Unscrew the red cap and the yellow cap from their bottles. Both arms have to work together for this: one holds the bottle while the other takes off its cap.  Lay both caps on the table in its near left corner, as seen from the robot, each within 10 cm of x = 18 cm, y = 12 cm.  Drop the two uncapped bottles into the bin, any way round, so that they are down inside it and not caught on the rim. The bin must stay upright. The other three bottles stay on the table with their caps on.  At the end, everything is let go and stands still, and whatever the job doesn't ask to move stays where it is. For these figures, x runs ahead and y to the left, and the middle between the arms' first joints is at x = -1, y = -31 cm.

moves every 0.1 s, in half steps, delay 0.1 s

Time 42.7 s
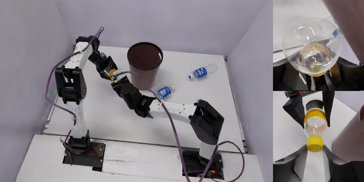C559 R481675368453523585580470552030 L476685383560580493570452552056

R508494501557478395490 L502496498
R510492501549484414490 L502496500
R512490497541488429490 L502496498
R513490495537488438490 L502496498
R515488490533490448490 L502496498
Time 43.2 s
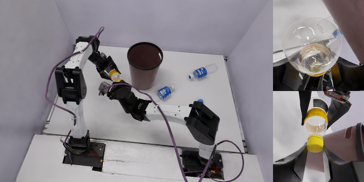C559 R481676367452525584541421546030 L476685383560580493570452552056

R517490488529492455490
R519490486524496465490
R522490483519498472490
R524488481516500478490
R524490481512502483490 L500498504
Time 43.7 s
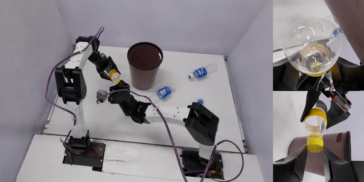C559 R481676366452524584518408536030 L476685382560580492570452553056

R524488483509502489490 L501500506
R523488485505504493490 L499500506
R521490488504504496490 L499500506
R521490490 L499500506
R521490490 L499498506
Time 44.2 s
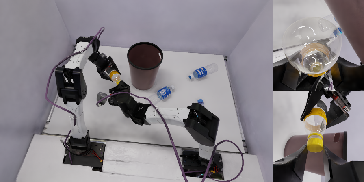C559 R481676365452524585512406533030 L476685382560580492571452552056

R519490492 L498498504
R511494495 L498498504
R502502496 L498498504
R498510496 L498498504
R496512496
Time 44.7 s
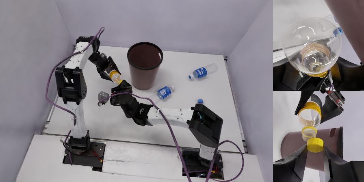C559 R484673364455522587513406531030 L476685382560580492571452552056

R496510498 L498498504
R496510498
R496508498
R496508498
R496508498
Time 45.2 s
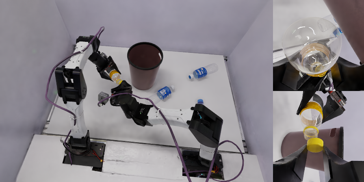C559 R484674364455522586513406531030 L476685383560580492571452552056

R496508500
R496508500
R496512486494496501490 L502490502506498499490
R497514474490496501490 L506476501514496498490
R476530464477492507490 L511452505530494497490
R458540462465490514490 L517430504542492495490
R440540468456492519490 L523420504548490495490
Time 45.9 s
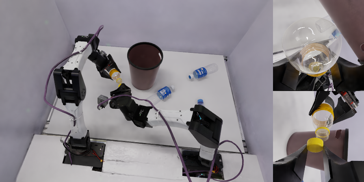C559 R483677361453526584511407535030 L476682383560580497570449550056

R423538476452494521490 L529422509552490494490
R413542479450496520490 L534432514549492493490
R415558473447496516490 L538440518550492495490
R418564469445496512490 L541442526550492495490
R420558467447496512490 L542440532552492494490
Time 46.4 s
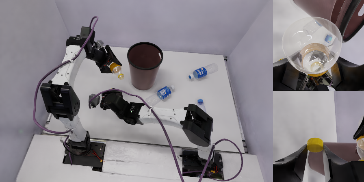C559 R469683355445542572517421559030 L480664383563573527565431533056

R418552465447498512490 L546436537554492494490
R419548463449498510490 L549436543556492496490
R419550461449498510490 L554438548556492496490
R425556460451498507490 L558438554558490498490
R429562459451500507490 L559442560558490498490
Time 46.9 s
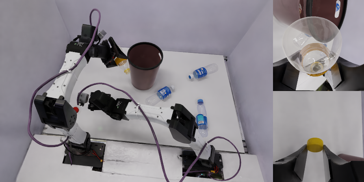C559 R455690351440555558520440577030 L487652386564561547563423513056

R431564461451500507490 L561444564558490500490
R433566461453500507490 L564448569561490501490
R435566461453498509490 L566450571561488503490
R439568458457498511490 L567460575561488507490
R441570458459498513490 L569470579560488512490
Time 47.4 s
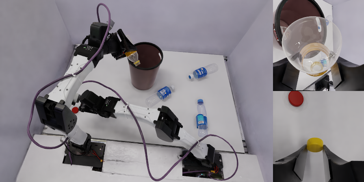C559 R439701345436565540522465591030 L499641394563542566564424488056

R458550468469500509490 L548488569545488511490
R463546474475500509490 L548502569542488514490
R468538479481500508490 L543500566542488514490
R466532484483500510490 L543496562542490514490
R472534487487500507490 L544498556540492512490
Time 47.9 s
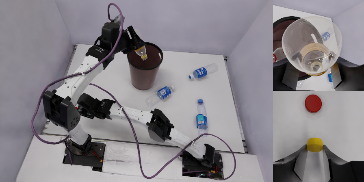C559 R433712340433568529522481596030 L508639402558531576570433474056

R479532490490500505490 L539500548536492512490
R485526494492500505490 L535496542531492509490
R483516496495500507490 L530496537529492507490
R482510498497502506490 L526498533525494505490
R482512500497502508490 L526498531523494506490
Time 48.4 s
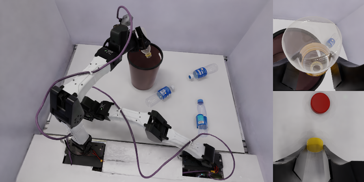C559 R431717338432569526522486597030 L514640406555525579574442466056

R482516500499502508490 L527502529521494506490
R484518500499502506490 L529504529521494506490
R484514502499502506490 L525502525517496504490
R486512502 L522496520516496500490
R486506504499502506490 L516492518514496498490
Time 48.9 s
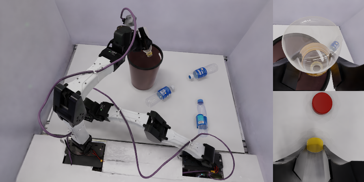C559 R430720338432569525522487597030 L516641409553522582578449464056

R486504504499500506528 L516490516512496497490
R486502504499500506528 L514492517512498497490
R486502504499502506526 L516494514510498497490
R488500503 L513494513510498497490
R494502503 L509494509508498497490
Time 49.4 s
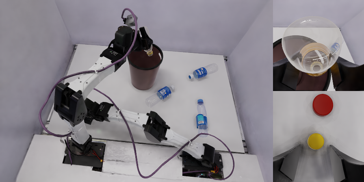C559 R429720338431568525522487597057 L517641410552520583578450463056

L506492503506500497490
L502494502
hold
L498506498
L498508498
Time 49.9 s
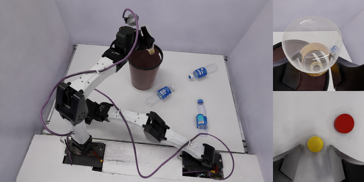C559 R428720338430567525523488596057 L518639411552516584577450461056

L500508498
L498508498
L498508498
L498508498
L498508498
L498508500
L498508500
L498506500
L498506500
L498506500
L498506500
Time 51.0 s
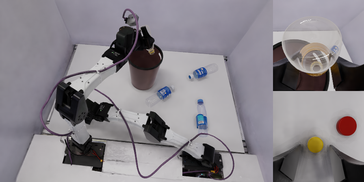C559 R428720338430567525523488596057 L518639411552516584577450461056

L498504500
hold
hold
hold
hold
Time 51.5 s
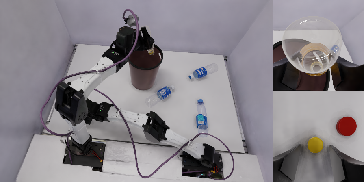C559 R428720338430567525523488596057 L518640411552517584578450461056

hold
hold
R500488500502500502500 L500498500500500500530
R498472502 L500498500500500500530
R498446502503498508500 L500498500500500500528
R498420502505498510500
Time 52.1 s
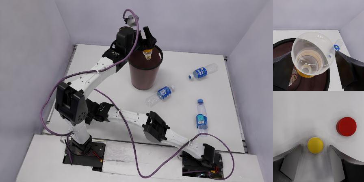C559 R428720338430566525523488596057 L518640411552517584578450462083

R504396504505498513500
R509374505506498515500
R519354506506498519530 L485504496496500504500
R503358512509498523530 L485504496
R509358511509498525522 L473506489495500509500
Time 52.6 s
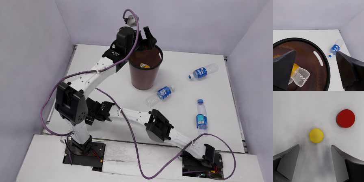C559 R433715336432569524523489597074 L518641411552518583578450462085

R517368512509498527500 L453510477491502513500
R542386512507498523500 L434514465486504520500
R554386516504500522500 L419514455482506522500
R551374523505500526500 L414512449482506522500
R551384527505502524500 L417520445480508522484
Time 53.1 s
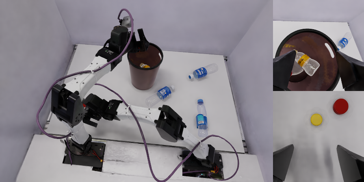C559 R443706334430568523522490597086 L508645409549530582583455467085

R555402522504502518500 L421534442479510524484
R542422520504500514500 L425542442477510525488
R532438517503500512500 L425546442475510525500
R512444515504500514500 L427546442474510523500
R502448514505498513500 L427546442476510523500
